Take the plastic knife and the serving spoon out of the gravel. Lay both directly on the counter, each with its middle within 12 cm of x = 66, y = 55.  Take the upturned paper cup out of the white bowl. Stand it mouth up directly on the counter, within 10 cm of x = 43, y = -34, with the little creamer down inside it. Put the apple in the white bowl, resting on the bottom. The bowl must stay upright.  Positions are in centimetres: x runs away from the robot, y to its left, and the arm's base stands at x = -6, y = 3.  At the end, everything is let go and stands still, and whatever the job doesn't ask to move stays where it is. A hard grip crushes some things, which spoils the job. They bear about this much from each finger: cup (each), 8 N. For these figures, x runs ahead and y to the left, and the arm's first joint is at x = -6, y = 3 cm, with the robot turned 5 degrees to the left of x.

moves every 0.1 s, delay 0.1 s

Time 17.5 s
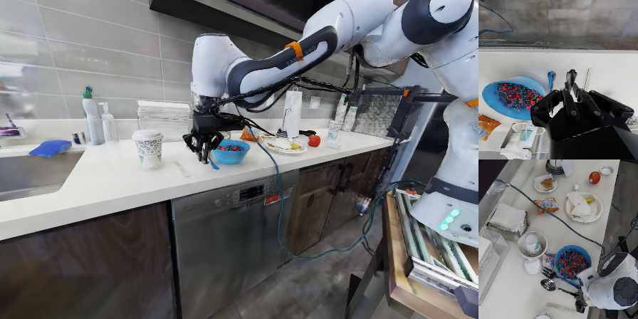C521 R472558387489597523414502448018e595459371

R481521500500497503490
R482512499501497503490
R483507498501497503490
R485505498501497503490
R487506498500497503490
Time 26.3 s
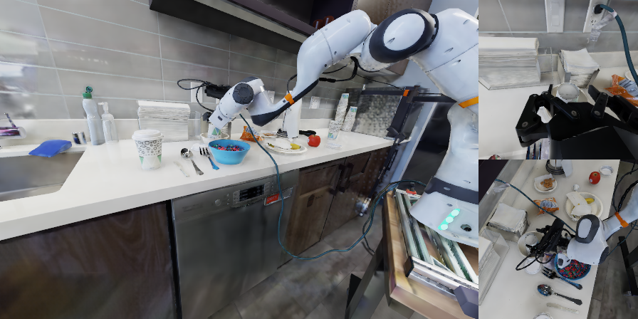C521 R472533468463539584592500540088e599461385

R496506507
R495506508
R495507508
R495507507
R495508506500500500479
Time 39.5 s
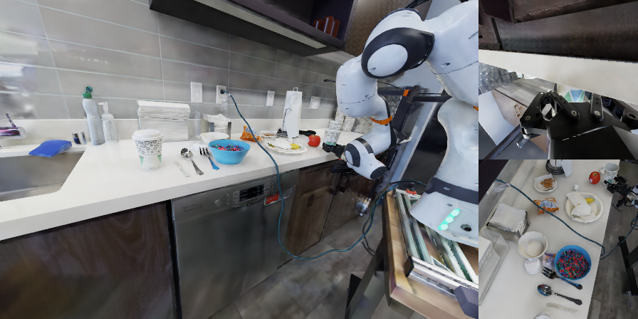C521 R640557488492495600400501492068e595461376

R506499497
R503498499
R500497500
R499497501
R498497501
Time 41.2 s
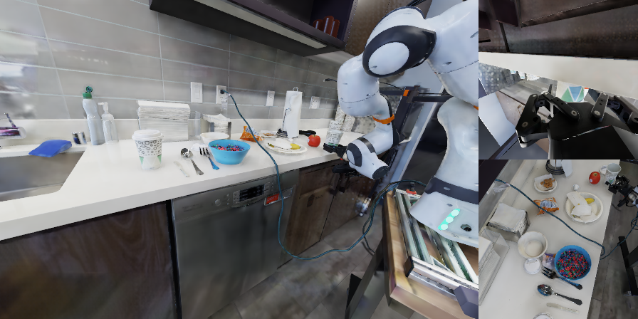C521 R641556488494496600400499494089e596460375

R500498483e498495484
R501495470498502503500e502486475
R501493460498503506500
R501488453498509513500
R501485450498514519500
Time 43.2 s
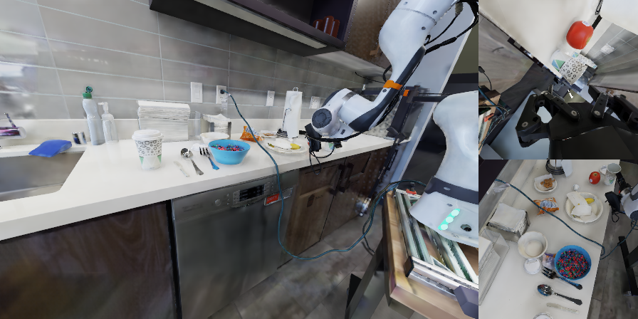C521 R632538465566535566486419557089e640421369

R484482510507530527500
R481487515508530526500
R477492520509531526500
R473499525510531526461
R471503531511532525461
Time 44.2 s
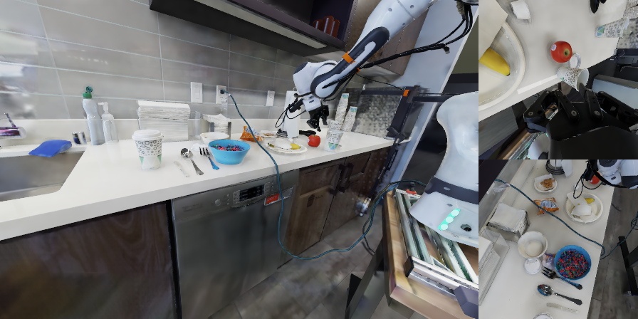C521 R617533480557578524574438526049e636424375

R465516534510534521500
R464518533509534520500
R463519532509534520500
R463522532507535520500
R462523531506535520500
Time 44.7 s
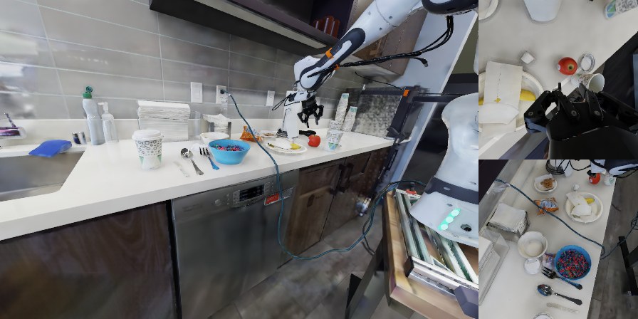C521 R608533492537592513593464489049e630429382

R462526531504536520500
R462527531502536519500
R462532530500536519500
R462536529499535518500
R464542525497531516500
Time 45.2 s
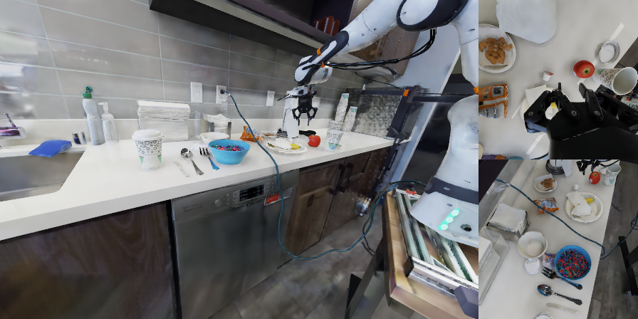C521 R600535504512599506587492452049e627434390

R467546521496528514500
R472548514496521509500
R476547508496515505500
R479540502497510502500e489522519
R480533499497508501500e491518514
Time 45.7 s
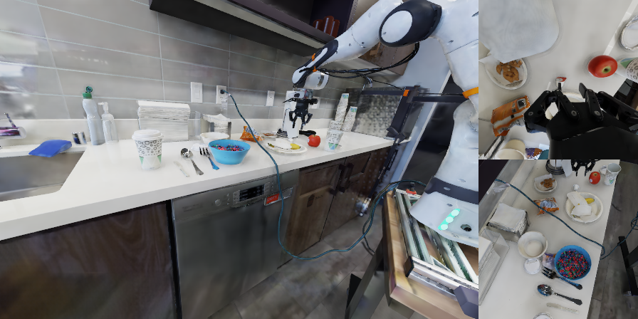C521 R595543510500600503577502436049e625440397

R482527497497507500500
R485523496497506499500
R486522496497506499500
R486523495497505499500
R489522496497504499500
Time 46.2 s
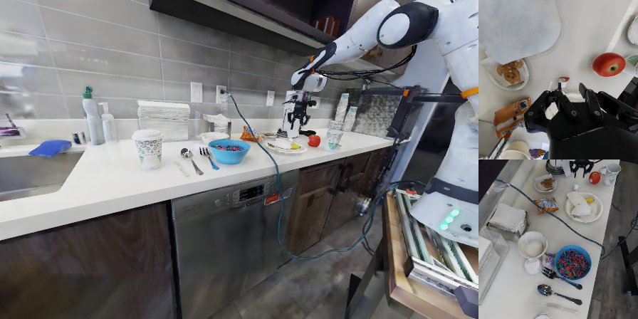C521 R593545510499600503575503434049e625441399

R493517498497503499500
R496510500
R499502501
R500496500
R500494498
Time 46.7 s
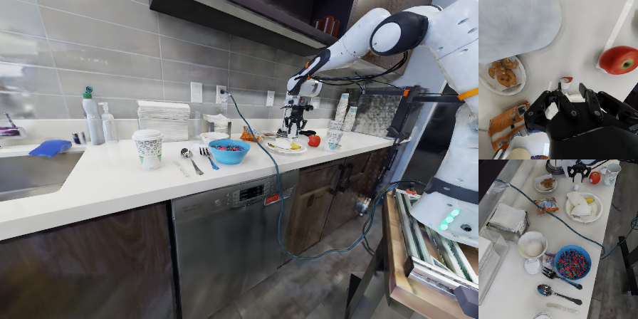C521 R591551510500600501573501431049e622445401

R500495496
R501497495
R501498495
R501498495
R501498496
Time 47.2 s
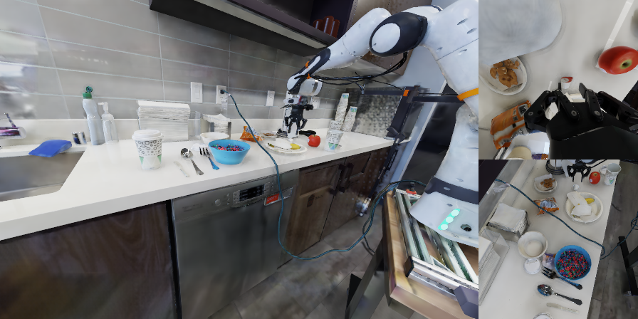C521 R591550510500600500573500431049e622445401

R501498497
R501499497
R501500497
R502501497
R501502497
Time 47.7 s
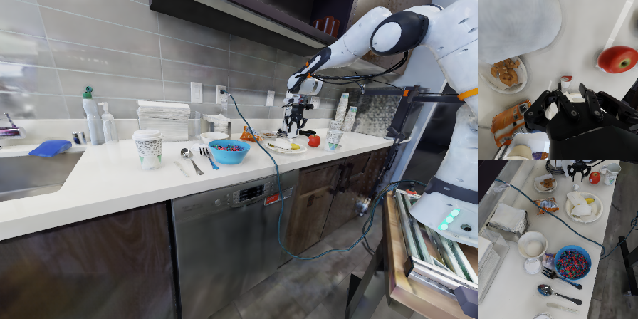C521 R591550510500600500573500431049e623445401

R501501498
hold
hold
hold
R501500502
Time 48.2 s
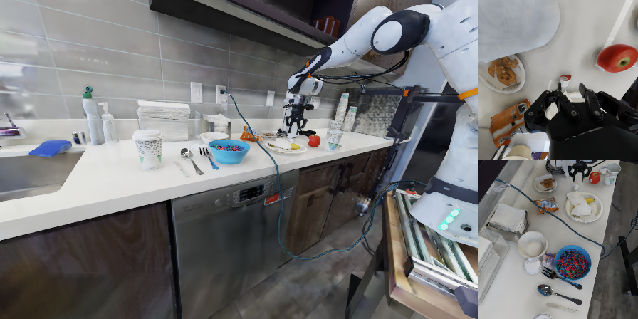C521 R591550509500600499573500431049e623444401

R501500502
R501501502
R500503503
R499506504501501500500
R498506505
R497508506
R496510508502502500500
R495511508
R494514508501503500500
R493516508501503500500
R493515509501503500500
R493515509501503500500
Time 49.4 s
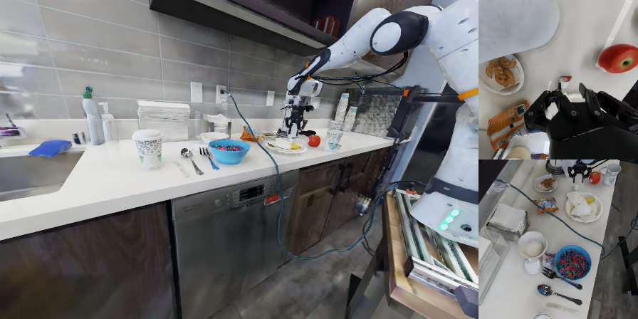C521 R591552509500600499573499431049e622445401

R493515510501503500500
R493514510501503500500
R493514510502503500500
R493514510502503500500
R493512510502503501500
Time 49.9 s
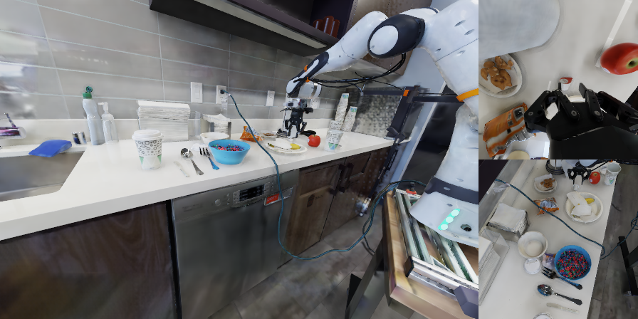C521 R591555509500600499572499431049e621446402

R493510509
R494508508
R494507508
R494506508501502500487
R495506507500502500487
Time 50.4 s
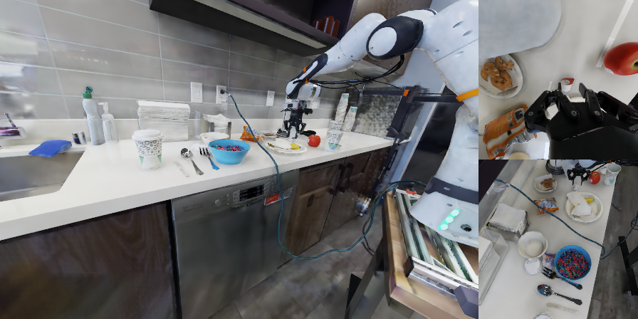C521 R590557510500600500572500430046e621447402

R496505507500502500490
R498502506
R499500504
R500499502
R499498499
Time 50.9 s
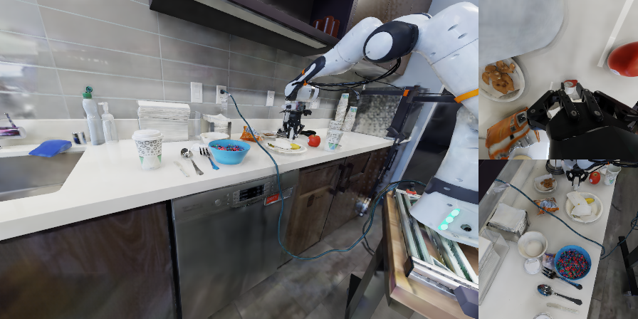C521 R589558512500600501571501429036e620449404

R500498498
R500499497
R501499497
R501502497
R501503497
R501505497
R501507497
R501508497
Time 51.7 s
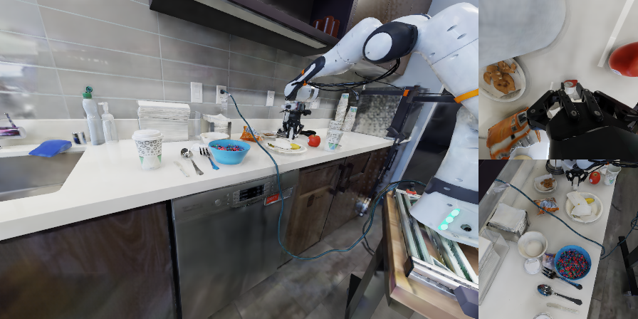C521 R589559512500600501571501429036e620450404

R501508498
R501508499
R502508500
R501509500
R501511500
R501513500
R501514500
R501516500
R500500500
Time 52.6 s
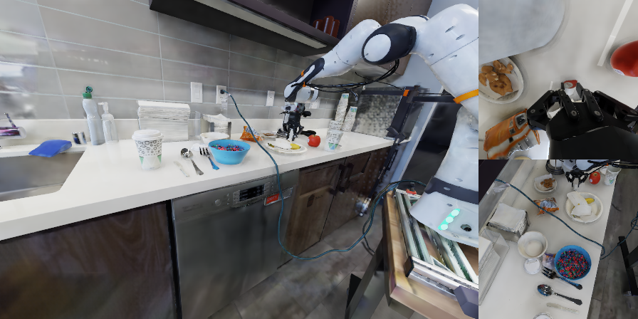C521 R589560511499600500570500429036e620450404

R500500500500500500500
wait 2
R501492501
R503484502
R505471503
R507459503
R509453502
R511452501
R511465498
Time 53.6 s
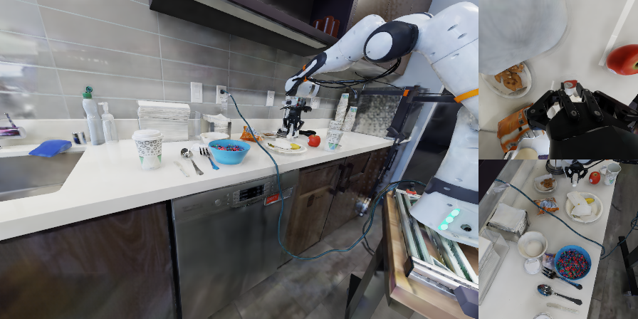C521 R588550514497600501570502429036e621448404

R510479496
R509491495
R508497495499500497500
R508498495499500497500
R506497496
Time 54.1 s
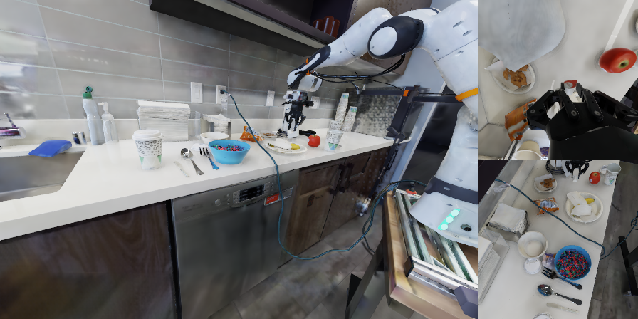C521 R590545514498600500570501428036e623446403

R504497497
R502497497
R501497498
R500498498
R500499498
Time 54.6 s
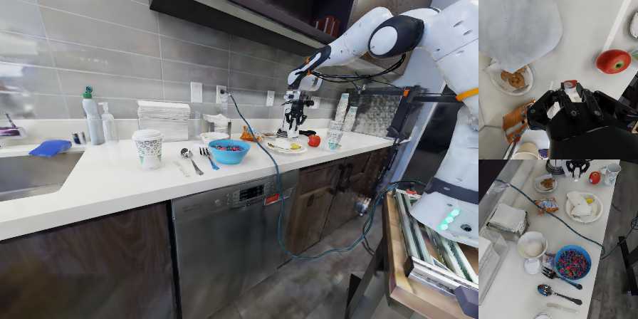C521 R591544514499600500570500428036e623446403

R500500498
R500501498
R500502498
R501501499
hold
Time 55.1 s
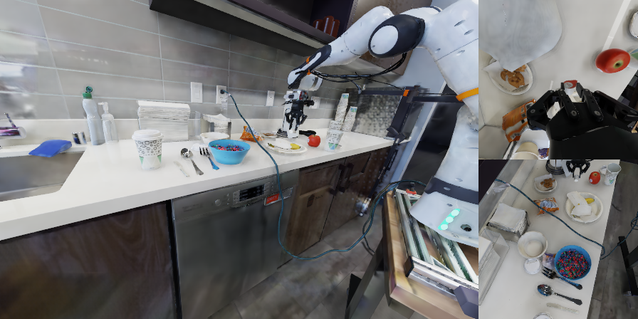C521 R591544513499600499570500428036e623445402

hold
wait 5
R502494500
R505488498
R513474493500501500500
R520461488500502500500
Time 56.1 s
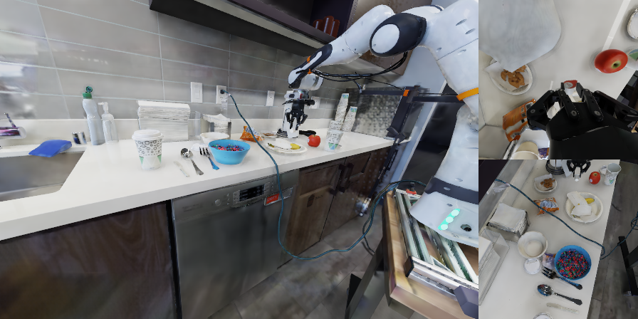C521 R592542513500600500570500428036e625443401

R532455479500513500500
R541452470499523501500
R546460464498531501500
R546468461498535502500
R545476461498537502500
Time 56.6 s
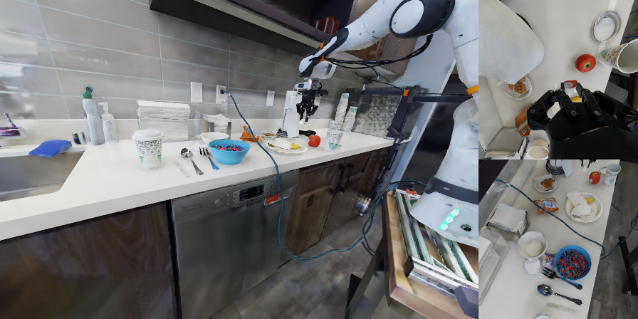C521 R607526507501600502548501412036e633433393

R543479462498538502500
R546484462499536502500
R550487462500534502500
R551495463501525502500
R549502465502516503500
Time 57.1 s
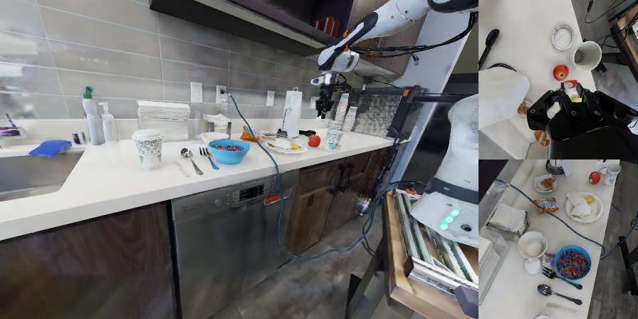C521 R627521495504600499506499400036e647423382

R541507469502509504500
R533508474502504504500
R522505482502502504500
R514502490503501503500
R507498498503501503500
